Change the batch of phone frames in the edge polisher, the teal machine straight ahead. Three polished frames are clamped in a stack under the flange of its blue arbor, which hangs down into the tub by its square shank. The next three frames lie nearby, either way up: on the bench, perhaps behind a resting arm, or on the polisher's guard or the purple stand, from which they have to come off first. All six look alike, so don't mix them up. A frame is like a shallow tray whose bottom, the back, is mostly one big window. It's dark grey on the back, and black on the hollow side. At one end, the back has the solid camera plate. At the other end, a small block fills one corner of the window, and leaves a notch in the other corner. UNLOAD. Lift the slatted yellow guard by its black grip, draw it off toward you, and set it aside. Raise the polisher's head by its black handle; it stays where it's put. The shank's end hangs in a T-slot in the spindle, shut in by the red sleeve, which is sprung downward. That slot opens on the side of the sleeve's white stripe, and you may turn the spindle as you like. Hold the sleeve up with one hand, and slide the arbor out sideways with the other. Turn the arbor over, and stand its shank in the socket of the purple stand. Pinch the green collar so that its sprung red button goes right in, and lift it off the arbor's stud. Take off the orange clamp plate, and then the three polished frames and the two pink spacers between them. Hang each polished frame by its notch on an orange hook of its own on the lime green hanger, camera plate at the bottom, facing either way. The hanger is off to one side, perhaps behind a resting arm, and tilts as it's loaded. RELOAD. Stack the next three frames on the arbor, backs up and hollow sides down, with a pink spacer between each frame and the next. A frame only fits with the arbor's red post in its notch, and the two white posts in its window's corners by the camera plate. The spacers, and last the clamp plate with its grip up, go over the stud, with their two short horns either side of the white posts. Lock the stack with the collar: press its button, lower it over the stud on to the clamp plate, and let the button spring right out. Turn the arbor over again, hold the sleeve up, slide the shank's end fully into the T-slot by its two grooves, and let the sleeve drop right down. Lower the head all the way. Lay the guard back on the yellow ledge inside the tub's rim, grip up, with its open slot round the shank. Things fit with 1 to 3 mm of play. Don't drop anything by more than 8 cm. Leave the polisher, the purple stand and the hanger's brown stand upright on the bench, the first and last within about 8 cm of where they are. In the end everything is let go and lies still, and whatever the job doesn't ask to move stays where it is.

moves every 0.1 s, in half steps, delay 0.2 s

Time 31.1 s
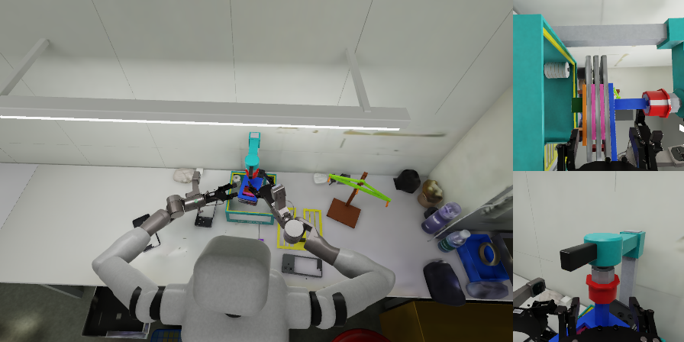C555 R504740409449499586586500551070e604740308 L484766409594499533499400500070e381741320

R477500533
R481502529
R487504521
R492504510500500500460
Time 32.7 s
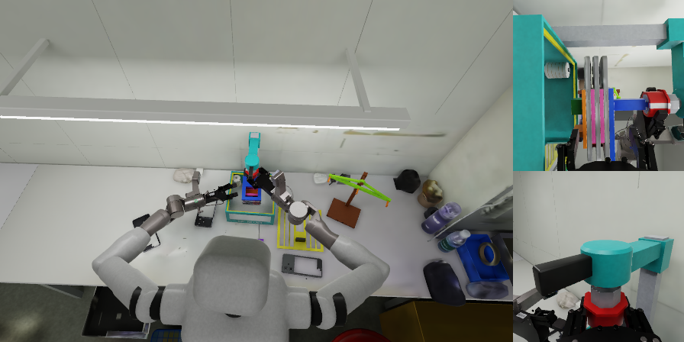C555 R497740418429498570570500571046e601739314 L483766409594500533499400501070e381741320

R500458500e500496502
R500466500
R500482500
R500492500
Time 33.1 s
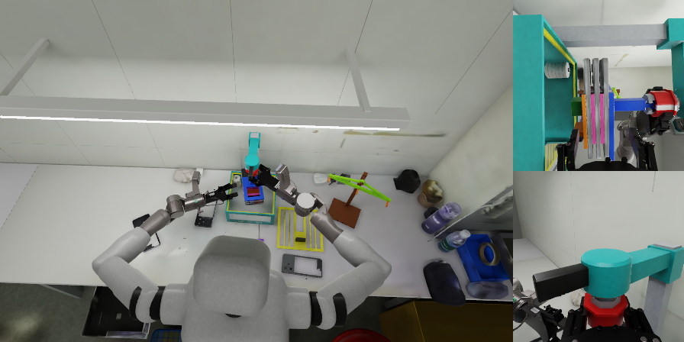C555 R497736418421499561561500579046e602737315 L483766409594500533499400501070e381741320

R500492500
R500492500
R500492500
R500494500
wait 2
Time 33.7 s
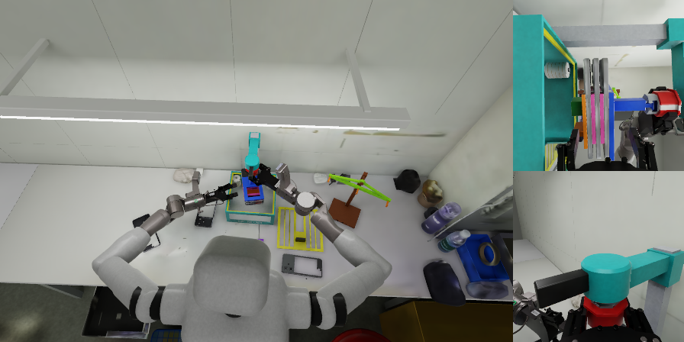C555 R497735418421499561561500579046e602737315 L483766409594500533499400501070e381741321

hold
L516506505
L531510511
L531506511
L523502511
L519500511e522524503
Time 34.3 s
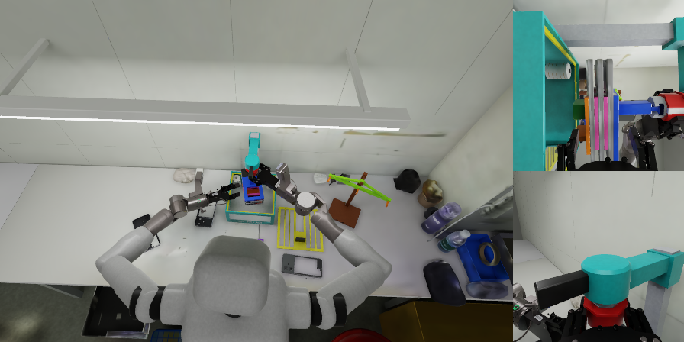C555 R497735418421498561561500579046e602737315 L487767410594500533499400501070e383743322

L518500507e522526499
L510496506
L510500504
L512500505
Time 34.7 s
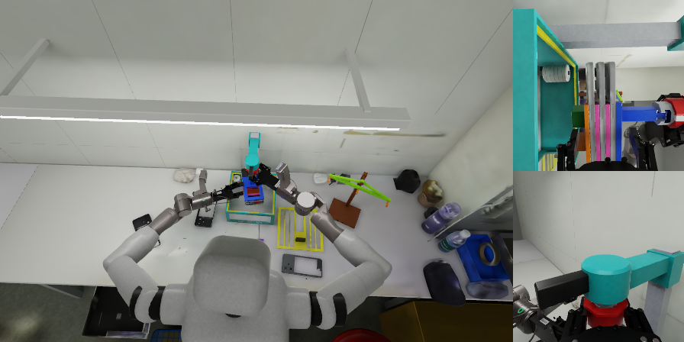C555 R497735418421498561561500579046e602737315 L491767412594500533499400501070e387746323

L514498505
L514498507e518518499
L510498506e518520497
L502496502500500498460
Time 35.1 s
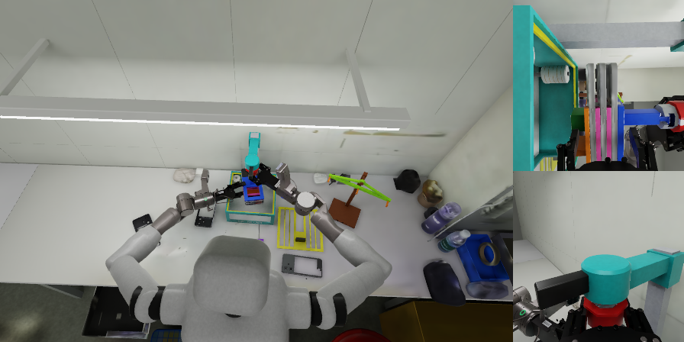C555 R497735418421498561561500579046e602737315 L493768412594500533500400501070e389747323

L498500500500500500460
L500500500500500500460
L500496502500500500460
L500496502500500500460
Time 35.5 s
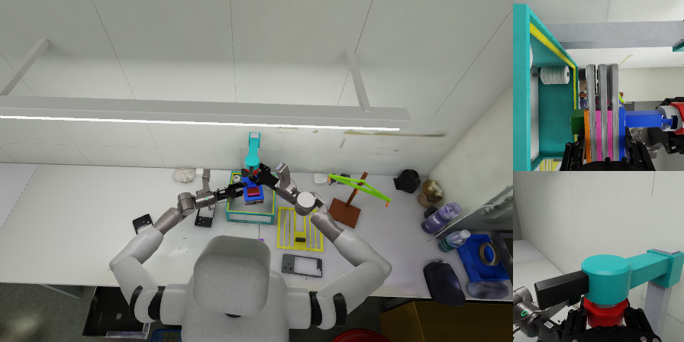C555 R497735418421498561561500579046e602737315 L494768413594500533500400501050e391749323

L500498502502500500460
hold
hold
hold
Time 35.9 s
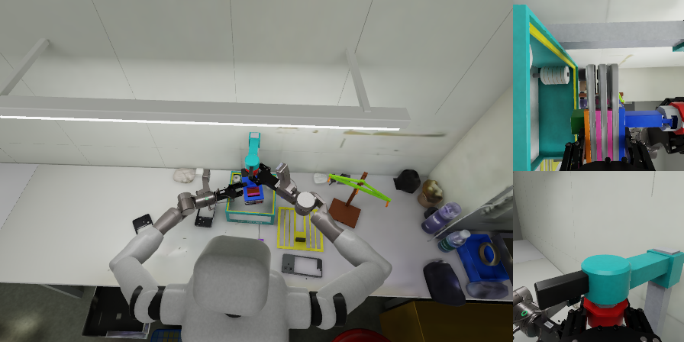C555 R497735418421498561561500579046e602737315 L494768413594500533500400500050e390749323

hold
L486498499
L472498495
L462498496
L462498496
L463496488500500498490e485506475
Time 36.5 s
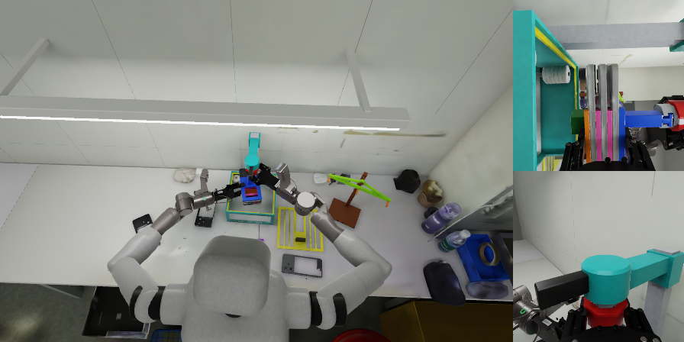C555 R497735418421498561561500579046e602737315 L491768412595500532500400500050e389749322

L461496478498502498490e483506469
L474490455498506494490
L487484437500508492490
L499484430500508492490
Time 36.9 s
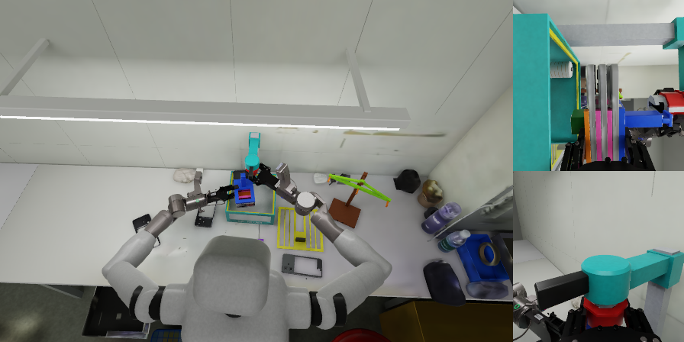C555 R497735418421498561561500579046e602737315 L483768408595500531499400501050e385748317

L507484432500508494490
L513482431502510496490
L517482433504510496490e488506464
L523484435504510498490e492510466
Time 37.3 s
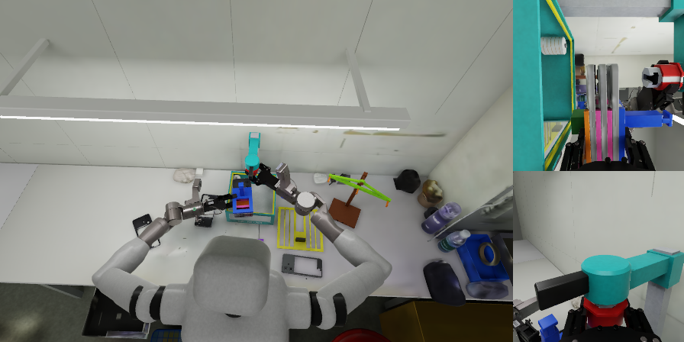C555 R497735418421498561561500579046e602737315 L485765394597496524495400501050e380747310

L529486433502510498490
L529484435504510500490
L529486437502510502490
L531486435502512504490
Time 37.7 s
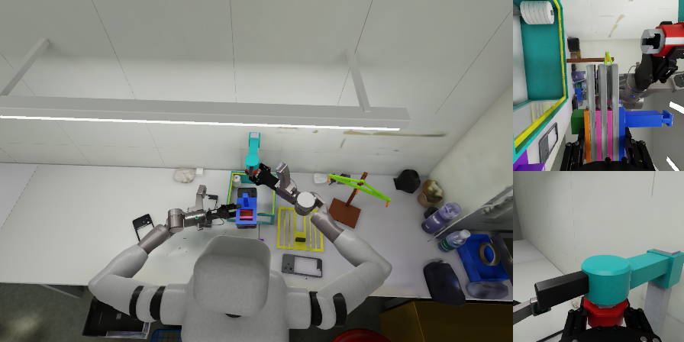C555 R497735418421498561561500579046e602737315 L490763382598495518495400499050e378748306

L531488435500512502490
L529488435498512502490
L531488431496514504490
L529486435498514504490e497502488
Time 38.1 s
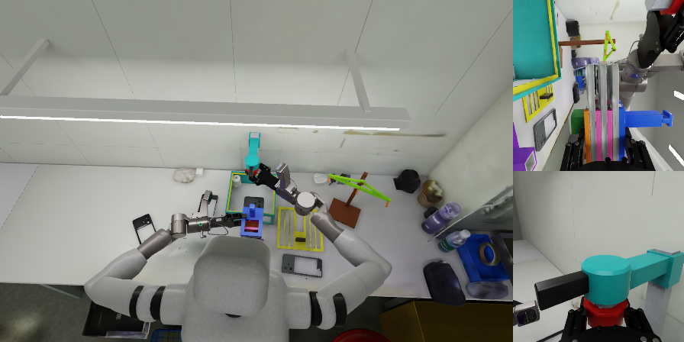C555 R497735418421498561561500579046e602737315 L496761368600498510498400499050e377747303

L516488461542508504490e505514480
L505490488578502500490
L500488498556500497490
L502490496558500499490
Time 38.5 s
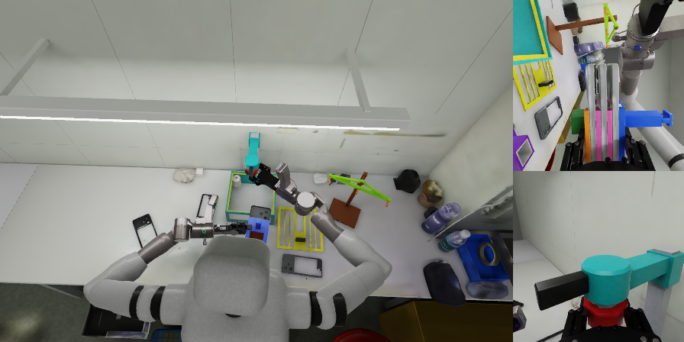C555 R497735418421498561561500579046e602737315 L500760361600502504503404471050e376747301

L502494498586500500490
L502490496598502500490
L500496494596502502490
L500498494596500504490
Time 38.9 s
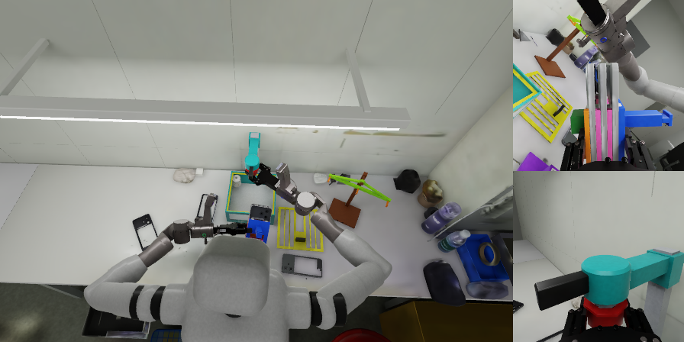C555 R497735418421498561561500579046e602737315 L500759361600501504503429430050e377748299

L500498496596500504490e507514488
L500496494596502502490e511518487
L500494500598500500490
L500496500596500502490
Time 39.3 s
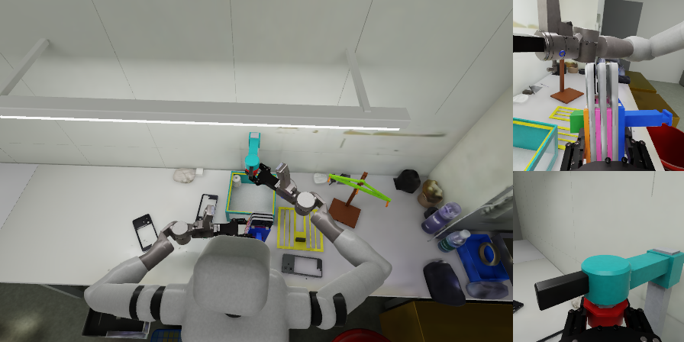C555 R497735418421498561561500579046e602737315 L500760360600501504504495400050e377749298

L500494500596500502490
L500492502598500500490
L500492502596500500490
L500492502596498500490
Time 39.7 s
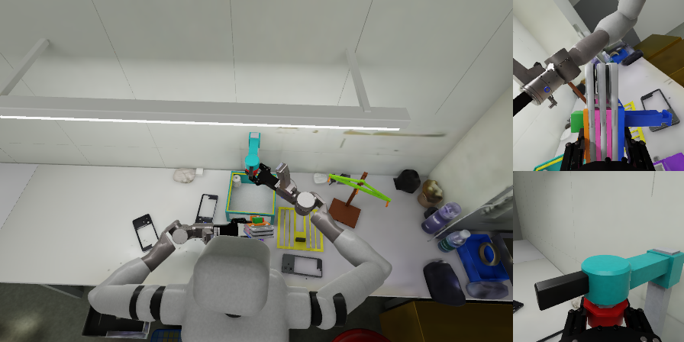C555 R497735418421498561561500579046e602737315 L500760360600502503501564423050e380753297

L500490502596498500490
L524506507552506490490
L547520510509514480490e574548533
L545522512495512484490
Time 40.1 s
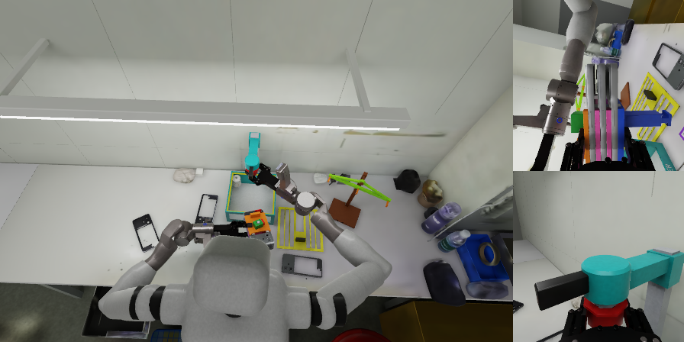C555 R497735418421498561561500579046e602737315 L501761360600501503500598478050e387760294

L518498507504516496490
L500478502514524501490
L476466501517524511490e462446578
L460464500515522519490e435420575
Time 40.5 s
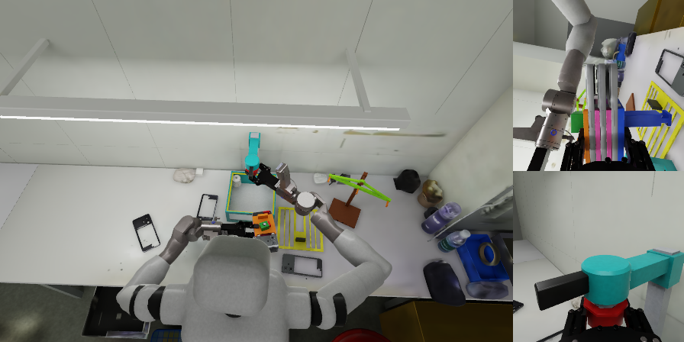C555 R497735418421498561561500579046e602737315 L506764360599496488502598483050e394762303

L460484500509514518490
L478502499500506510490
L486512495496504506490
L486508499498502506490e479470513
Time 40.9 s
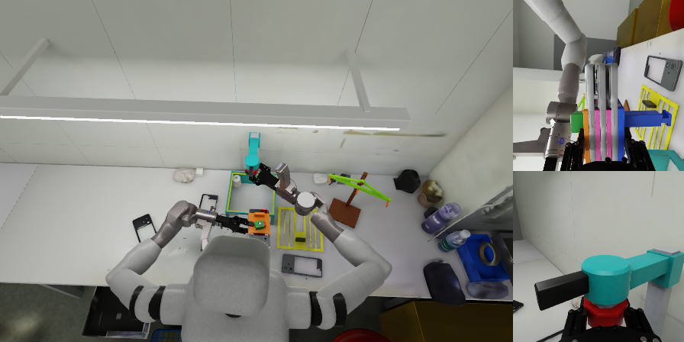C555 R497735418421498561561500579046e602737315 L500761360597507478490599488050e387753313

L488504501498502506490e477466515
L488506499498502506490
L488504499496502504490
L490502498
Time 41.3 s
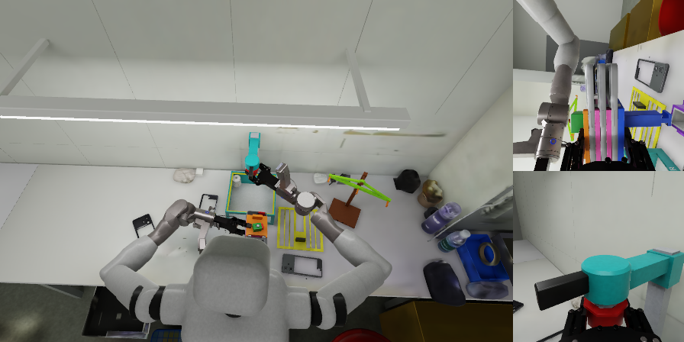C555 R497735418421498561561500579046e602737315 L498763360597511476486598487050e384749315

L496498500
Le492488506
L500496500e492488506
L498496502
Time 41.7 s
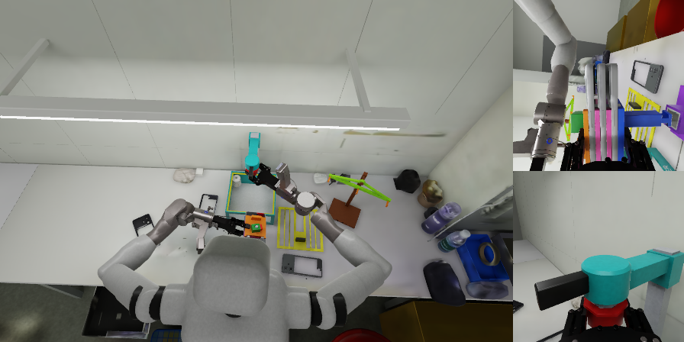C555 R497735418421498561561500579046e602737315 L497764359596512475484598486050e383747316

L498494500
L500496500
hold
hold
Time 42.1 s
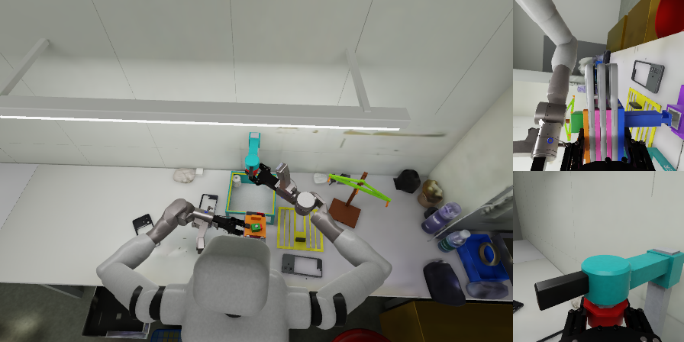C555 R497735418421498561561500579046e602737315 L497763360596512475484598486050e383746316

hold
hold
hold
L500506502
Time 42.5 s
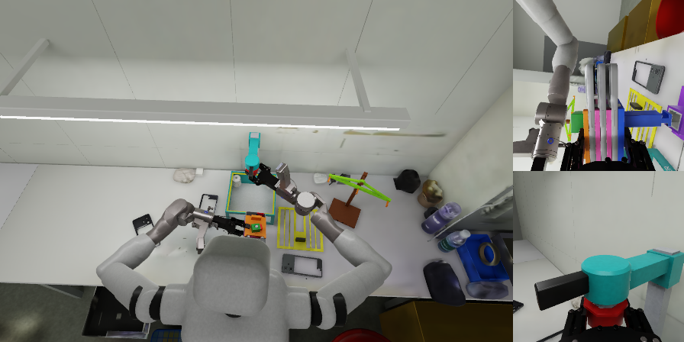C555 R497735418421498561561500579046e602737315 L497763359596512475484598485050e383746316

L502514502
L504516500
L504516498
L502512498e498492506
L502510498e494486510
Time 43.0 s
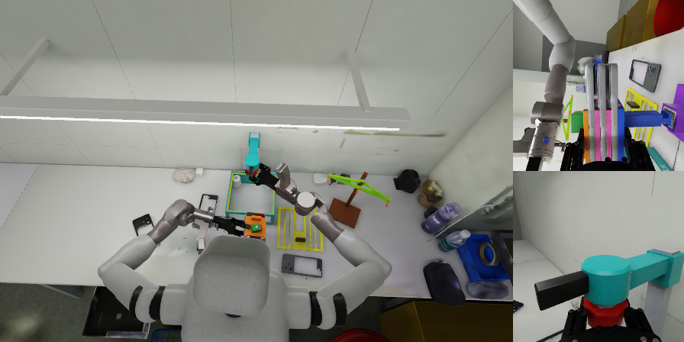C555 R497735418421498561561500579046e602737315 L497766360596513476484598486050e383747317

L502510502
L504508506
L504506506502500498490
L504504504
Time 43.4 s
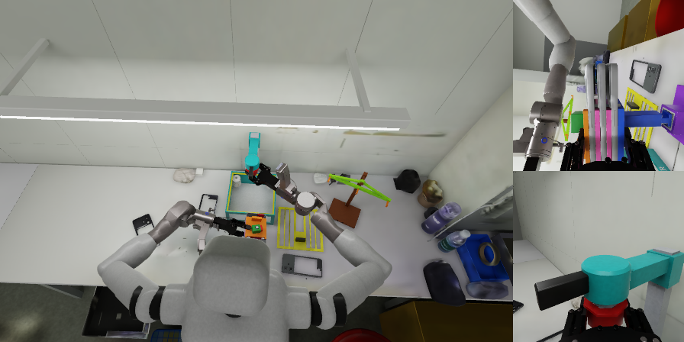C555 R497735418421498561561500579046e602737315 L498767360596511475485598485050e383746318

L498502498508498492490e496496500
L490500492513498485490e492498492
R500520500 L488502493513498485490
R500538500 L488504493511498485490
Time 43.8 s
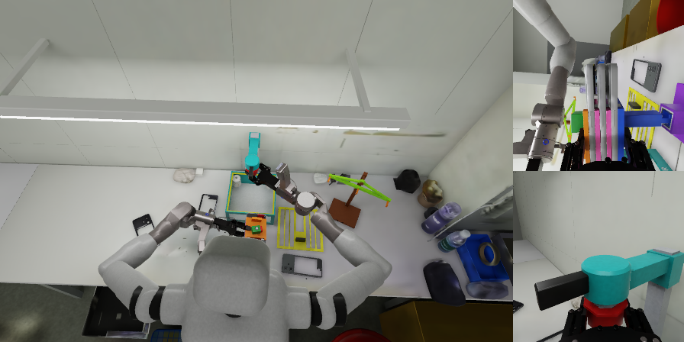C555 R497735418421498561561500579046e602737315 L497768359597508475489599490050e384747317

R500536500498500498525 L490506494509498488490
R500518500498500498525 L492506496508498490490e490488502
R500508500498500498522 L498506496504498494490e489478513
R500508500498500498506 L500510496
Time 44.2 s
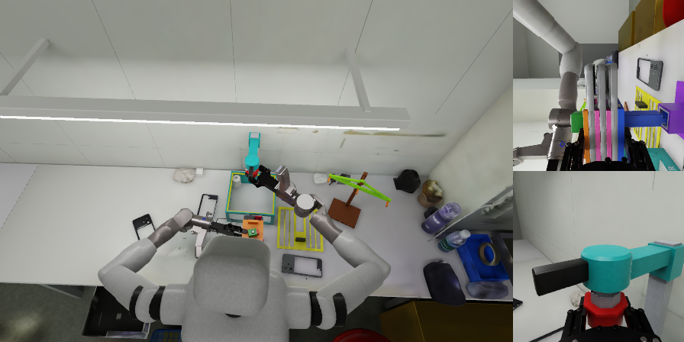C555 R497738418421498561561500579056e602738315 L495769357597501476499600498050e383749314

R523508481 L500506498
R548508462
R562510455 Le495482514
R537510472 Le493478516
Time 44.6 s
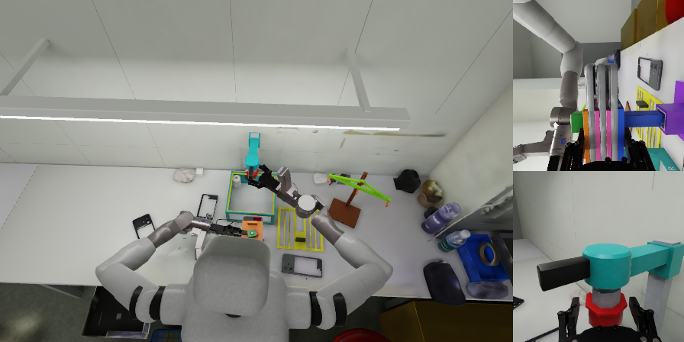C555 R500738415421498561561500579070e603737313 L494770357597500476500600499050e382746316

R535520472496492494500
R546526462494484490500
R562528463493484486500
R560532463493484486500 Le495480514
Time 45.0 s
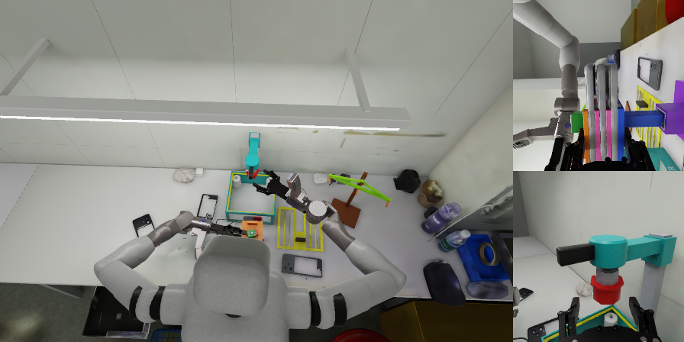C555 R508740408418501557557500582070e610732305 L494770357597500476500600500050e381744317

R558534463493484484500 Le495478516
R556534463493484484500
R556534461493484484500
R556536459493484484500
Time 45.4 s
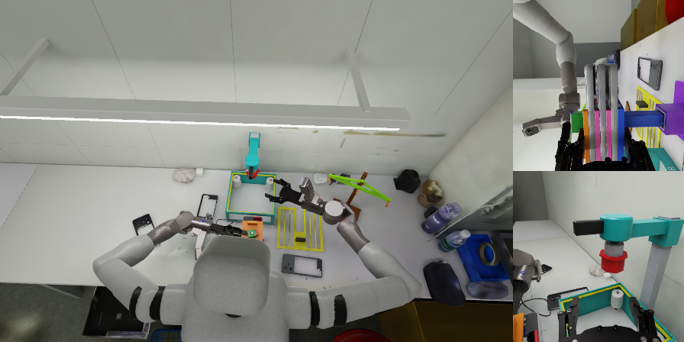C555 R520746398411513543543498590070e615724298 L494770357597500476500600499050e381742319

R556534461493484482500
R556532459495484482500 Le497482514
R556530459495482484500 Le497482514
R552530462493484484500e505492484
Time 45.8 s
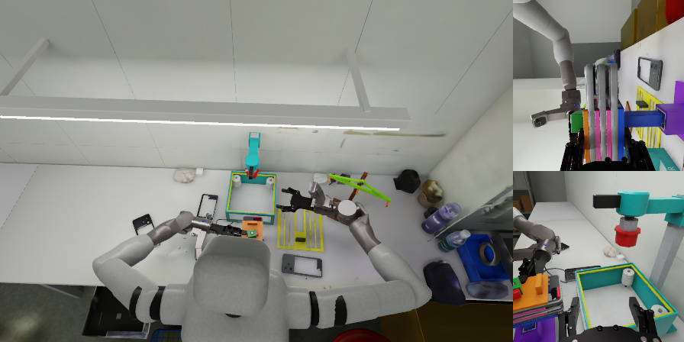C555 R528752390408523532532497595070e617720294 L494770357597500477500600499050e381741319

R535520478496492490500
R529514481496494492500
R529516477496492492500
R529512481496494492500
